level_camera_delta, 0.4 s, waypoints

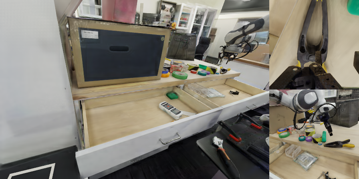R 877 206 1083, 20 94 26, -80 0 60, 43. Camera 309, 4 47 88, 100 -9 0

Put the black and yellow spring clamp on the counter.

R488491470498502501542
